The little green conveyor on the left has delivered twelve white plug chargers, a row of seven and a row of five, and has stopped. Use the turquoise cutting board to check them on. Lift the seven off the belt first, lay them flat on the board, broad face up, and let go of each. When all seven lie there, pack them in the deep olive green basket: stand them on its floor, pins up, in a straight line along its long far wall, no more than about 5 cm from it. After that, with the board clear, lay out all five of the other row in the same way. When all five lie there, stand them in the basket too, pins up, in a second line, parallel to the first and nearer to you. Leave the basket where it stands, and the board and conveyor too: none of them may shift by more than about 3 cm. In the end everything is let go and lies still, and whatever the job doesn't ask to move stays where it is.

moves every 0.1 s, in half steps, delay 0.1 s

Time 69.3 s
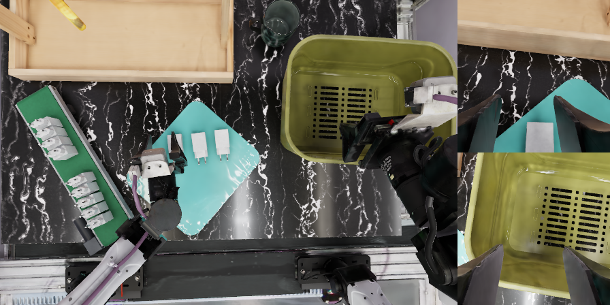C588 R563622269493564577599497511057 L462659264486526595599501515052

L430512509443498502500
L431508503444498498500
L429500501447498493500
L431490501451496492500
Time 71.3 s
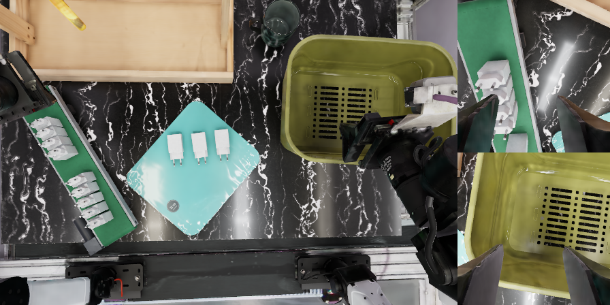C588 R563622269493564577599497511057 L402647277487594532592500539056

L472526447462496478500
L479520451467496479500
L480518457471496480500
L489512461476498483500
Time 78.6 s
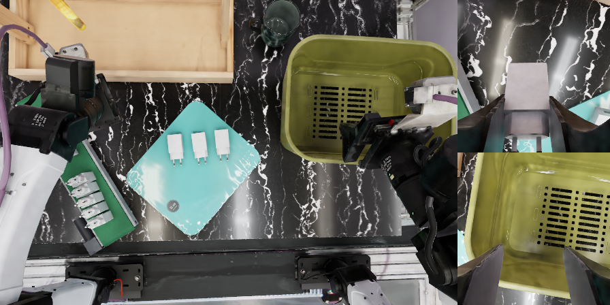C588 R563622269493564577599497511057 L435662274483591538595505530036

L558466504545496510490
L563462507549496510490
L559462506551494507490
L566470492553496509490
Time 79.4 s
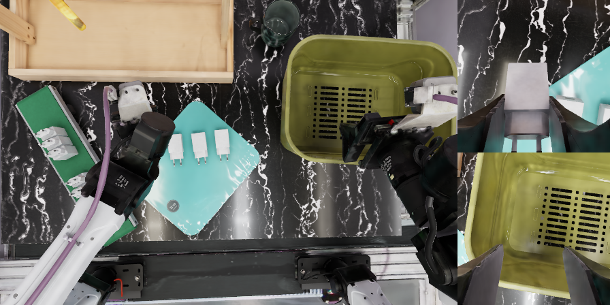C588 R563622269493564577599497511057 L457665266479576562597508523036

L552468486548496502490
L557462487549496499490
L552460486551496497490
L560466474553496499490
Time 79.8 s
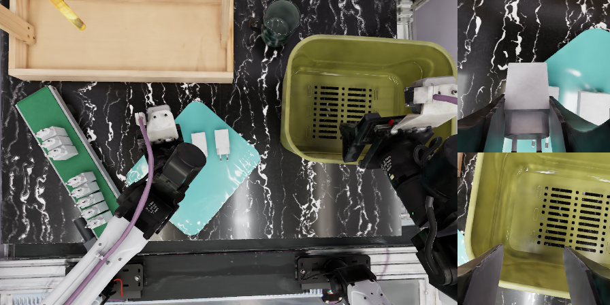C588 R563622269493564577599497511057 L467667261480566573598509519036

L551466479546498496490
L553464478548498494490
L548468477550496493490
L554474466550496495490
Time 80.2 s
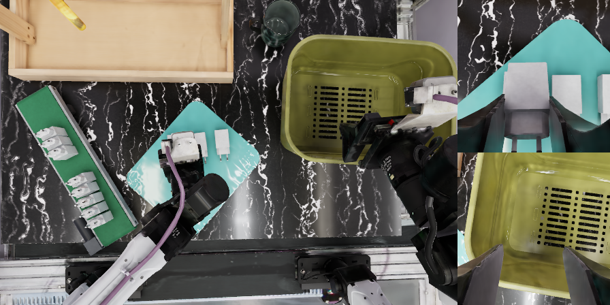C588 R563622269493564577599497511057 L477668255483554583599509514036

L549476471544496494490
L548482469542496495490
L542492466542494495490
L547498455542496495490
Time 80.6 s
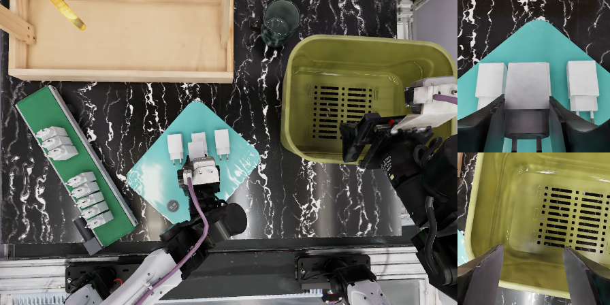C588 R563622269493564577599497511057 L487668249488540591599507510036

L538494461536498494490
L536496461535496492490
L533496462535494492490
L537504455536494494490
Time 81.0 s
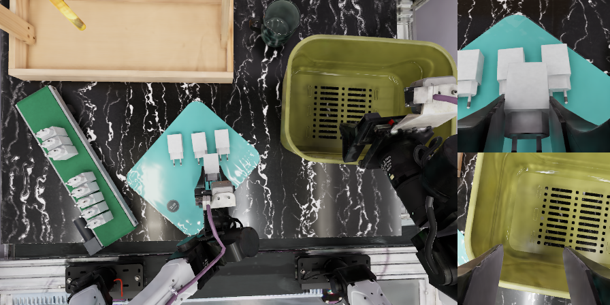C588 R563622269493564577599497511057 L496671243492529595600505507036

L536522451530496497490
L526526461525494494490
L513522477523492493490
L503508487519490492490
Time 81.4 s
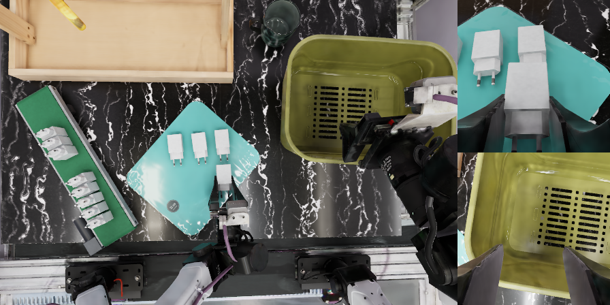C588 R563622269493564577599497511057 L503679236495520598600507504036

L498502492516490490490
L495498495512492491490
L493502497510492492490
L491504496509492494490
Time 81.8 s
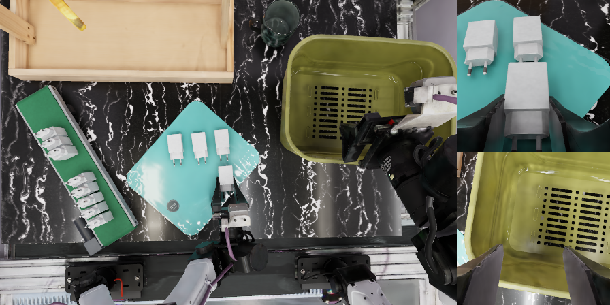C588 R563622269493564577599497511057 L504683235494517598600505505036

L491504496507492494490
L491500496507494494490
L493500495509494494490
L493502495509494494490
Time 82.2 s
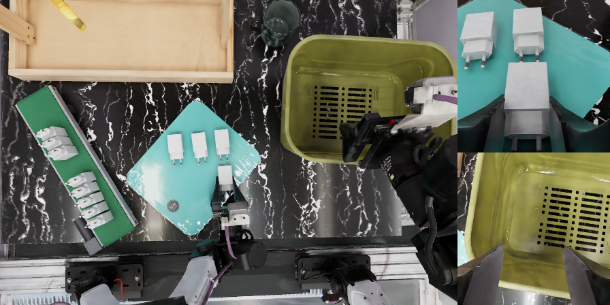C588 R563622269493564577599497511057 L504686235494517598600505505036

L493500495507494494490
L492500493506496499490
L492498493
L492498493
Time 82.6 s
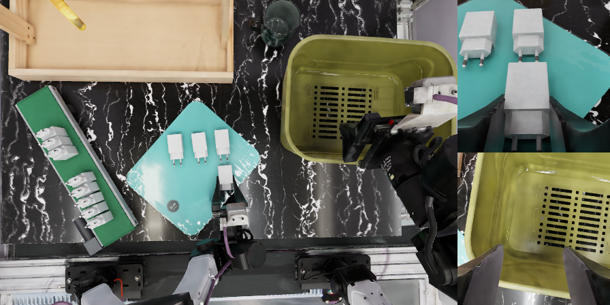C588 R563622269493564577599497511057 L504686236493515599600502507036

L490498494
L490498494
L490498494
L490498494
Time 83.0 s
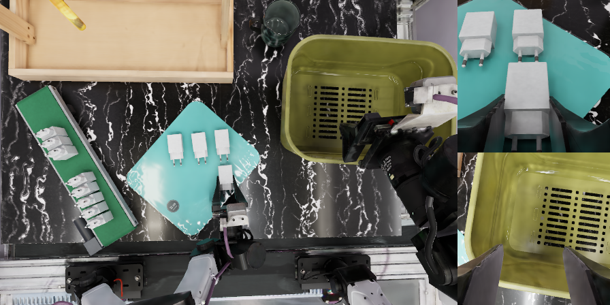C588 R563622269493564577599497511057 L504686235493514599600503507036

L491498496
L491500498
L494500499
L498500500
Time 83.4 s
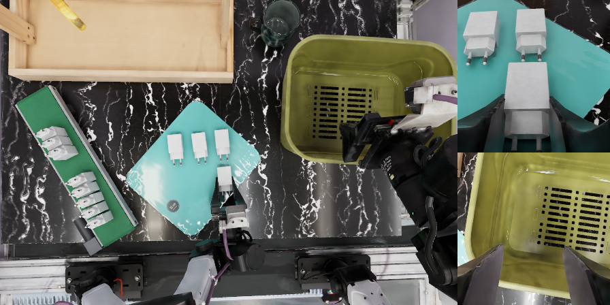C588 R563622269493564577599497511057 L503686235492513599600503507036

hold
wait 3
L500502500
L500502500500500498516
L500502500500500498516
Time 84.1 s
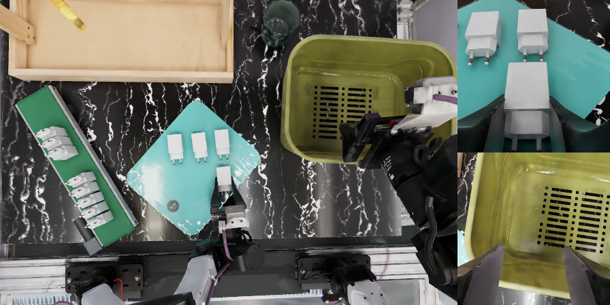C588 R563622269493564577599497511057 L503686235492513599600503508037

L500502500500500500514
hold
hold
hold
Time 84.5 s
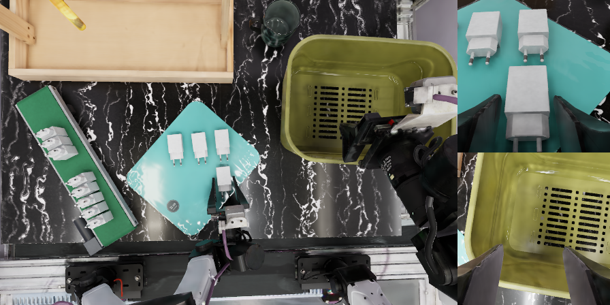C588 R563622269493564577599497511057 L503686235492513599600503508051

hold
L500458500
L498414500498500502500
L476384522489500505500
L459364544482500502500
L443388558475500499500
L428430565468498503500
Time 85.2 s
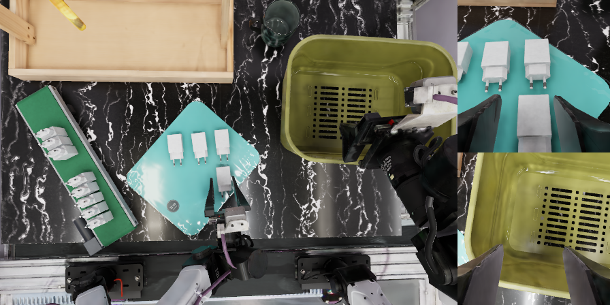C588 R563622269493564577599497511057 L499667239490517598600503509051

L431466556462502506500
L457484536468506505500
L458474534467506497506
L457464536468506493506
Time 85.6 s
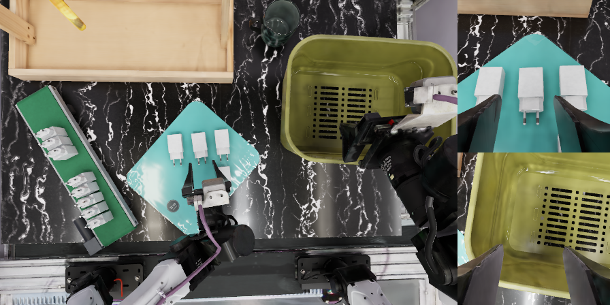C588 R563622269493564577599497511057 L488664246486531594599510511052

L444456545465502489500
L453456539473502488500
L454460533473502488500
L451464527469504488500
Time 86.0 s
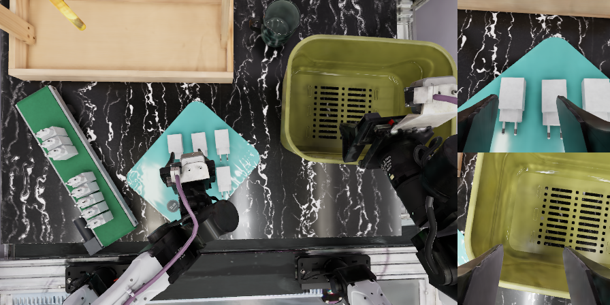C588 R563622269493564577599497511057 L479660253484544588599509513056

L439460532466502487500
L447456530474500485500
L448454524474502485500
L447456518471504488500
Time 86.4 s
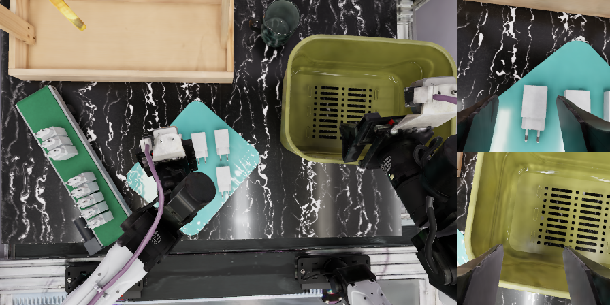C588 R563622269493564577599497511057 L469657258481557580598507518056

L433454523468502487500
L443454521477502489500
L444458514475502487500
L444460508473504488500
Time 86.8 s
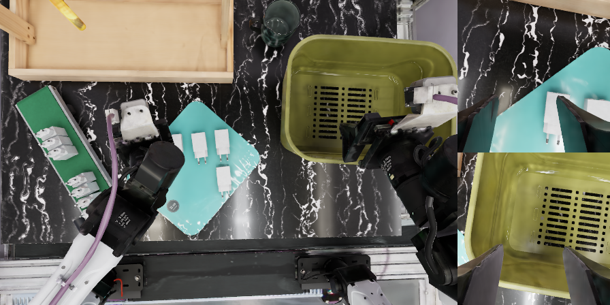C588 R563622269493564577599497511057 L458654263480569570597507521056

L432454515470502486500
L439462513477502487500
L440478505473504488500
L442488498469506488500
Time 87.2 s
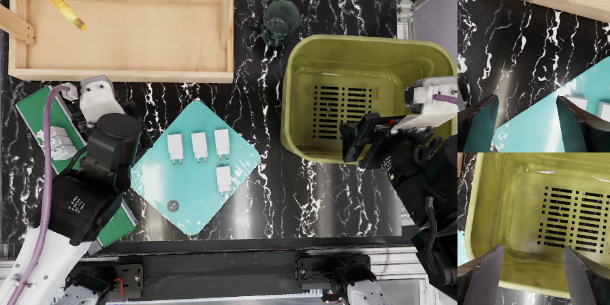C588 R563622269493564577599497511057 L447648266481577561597504525056

L429484505466502487500
L440480507475502487500
L438482499476502485500
L439486493474502483500
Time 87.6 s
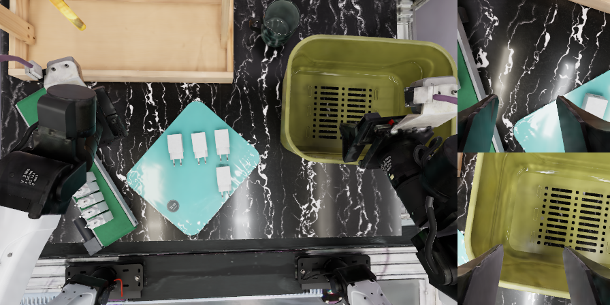C588 R563622269493564577599497511057 L435647267482586549596504529056

L425484496471500482500
L436484500478500484500
L439492491476500485500
L441496484476502483500
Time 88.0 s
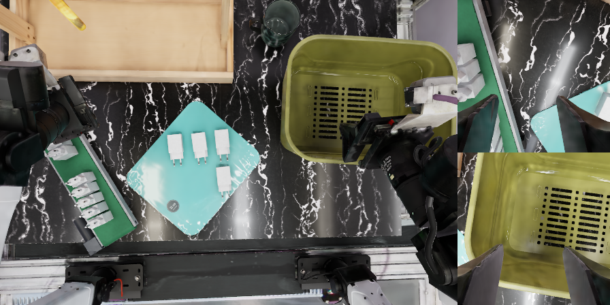C588 R563622269493564577599497511057 L423647268484592536594502534056

L430494487475500479500
L438494489480500482500
L437502483479498480500
L449506481479500480500
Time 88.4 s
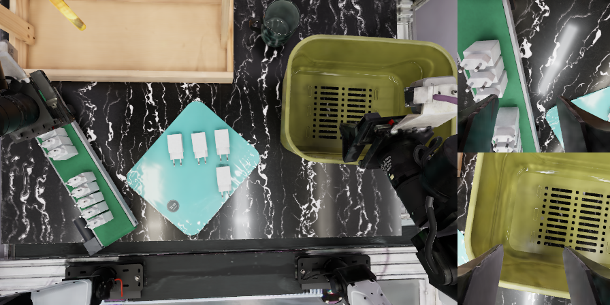C588 R563622269493564577599497511057 L411648267488596524592502539056

L449506483481498480500
L449506485482498482500
L468500485488500484500
L481498488493502485500
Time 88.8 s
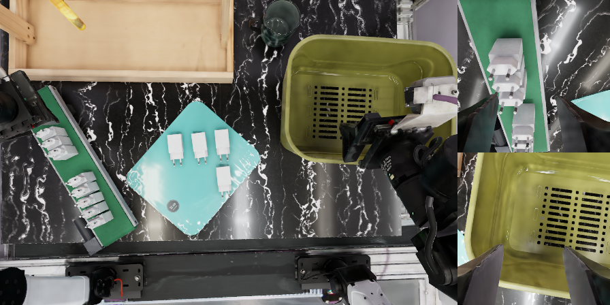C588 R563622269493564577599497511057 L402651266493599513590501543056

L489498488495502485500
L486498493495502487500
L482500494497500486500
L484502493497500488500
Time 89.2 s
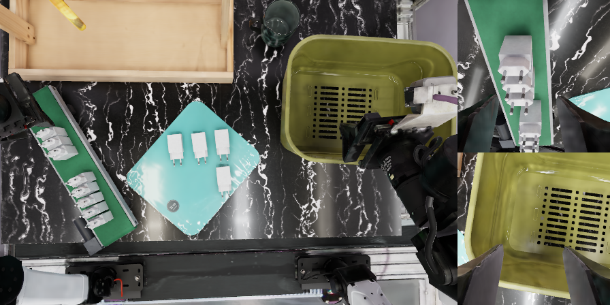C588 R563622269493564577599497511057 L400653265496600508590500544056

L489498494497500488500
L489496496499500488500
L489496498499500488500
L491496496500500490500
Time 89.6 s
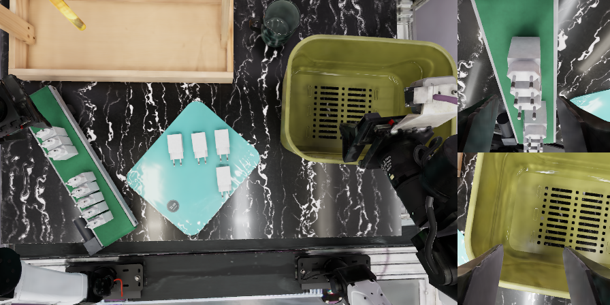C588 R563622269493564577599497511057 L398655264499600505589499545056

L495492497502502491500
L500488500504502491500
L502486502504504491500
L502486502505502493500
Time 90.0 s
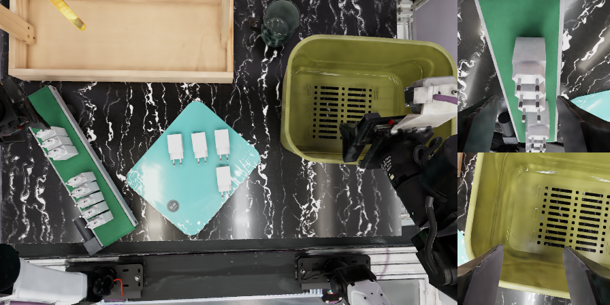C588 R563622269493564577599497511057 L397655263499600504589499546056

L500486502505502493500
L500488502505502493500
L500490500503502495500
L502494500
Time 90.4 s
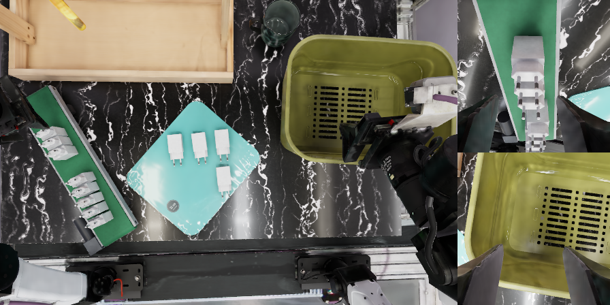C588 R563622269493564577599497511057 L397654263502600505589496545056

hold
hold
hold
hold
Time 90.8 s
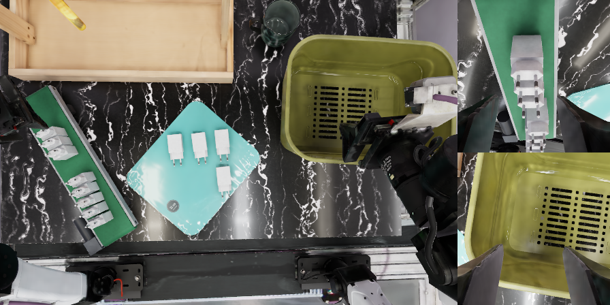C588 R563622269493564577599497511057 L397654263503600505589495545056

L503526497494502499500
L503548495487506497500
L505566493483506496500
L505572495481508496500
L505570495483506496500
L502558500487504497500
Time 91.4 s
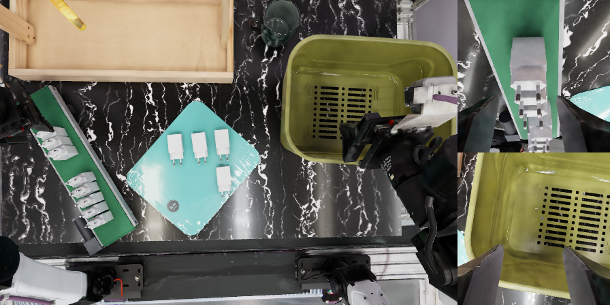C588 R563622269493564577599497511057 L397661262506600497590496543056

L500546502489502498500
L500542502491502498500
L500540502492502500500
L501536504494500499500
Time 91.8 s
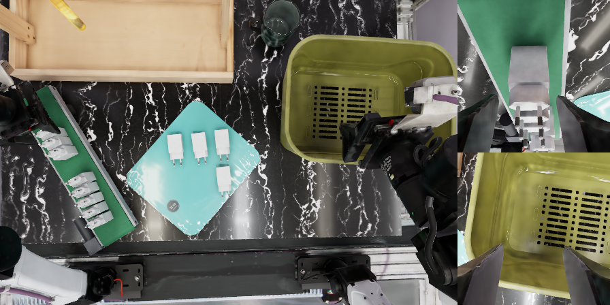C588 R563622269493564577599497511057 L397666262507599493590497543056

L501534504494500499500
L501534504494500499500
L501532504
L501524504
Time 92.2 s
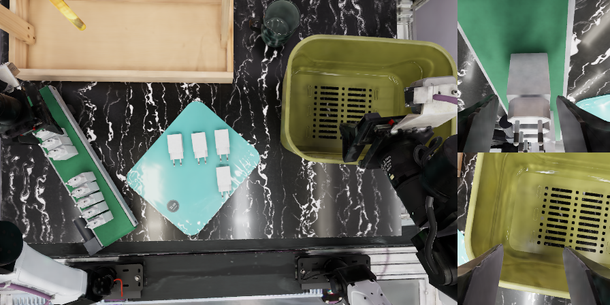C588 R563622269493564577599497511057 L397669262508599490590497543056

L499516504
L501514504
L500514502
L501514504
L500514502
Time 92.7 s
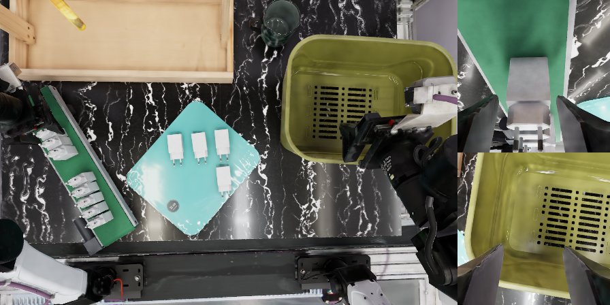C588 R563622269493564577599497511057 L397669262508599490590497543056

L500512500
L500510498
L501504496
L501502496
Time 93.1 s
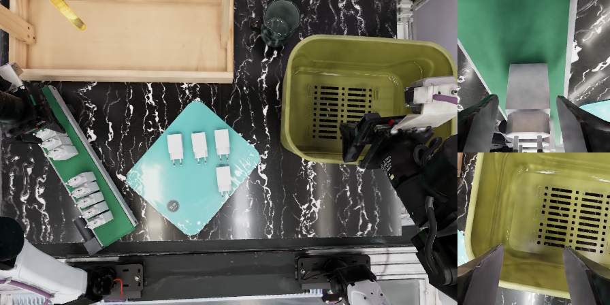C588 R563622269493564577599497511057 L397671263508599490590497543056

hold
hold
hold
hold
L502498500500500500471
